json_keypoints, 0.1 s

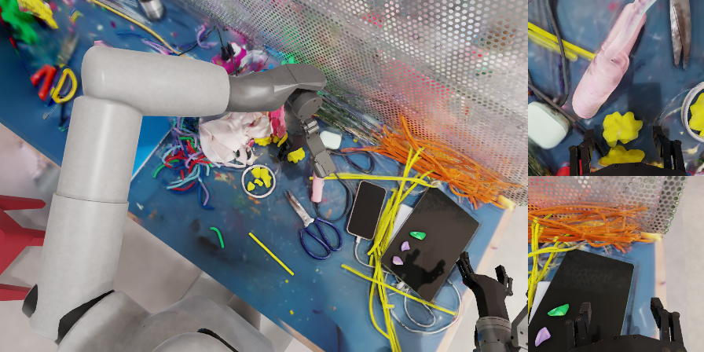R 471 -332 118, 81 21 -55, 25 -97 -1, 72. L 465 151 31, -7 -15 -99, -92 40 1, 71. Camera 201 62 846, 19 14 -97, 60 -80 0
{"right": {"points": [374.0, -357.7, 184.3, 459.1, -287.5, 118.3, 482.2, -376.9, 117.6]}, "left": {"points": [473.4, 169.1, 149.5, 423.2, 169.2, 31.5, 506.3, 133.4, 30.8]}}

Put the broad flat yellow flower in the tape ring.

{"right": {"points": [374.0, -357.7, 184.3, 459.1, -287.5, 118.3, 482.3, -377.0, 117.6]}, "left": {"points": [473.8, 173.4, 150.4, 424.2, 174.3, 32.2, 505.3, 135.7, 32.0]}}
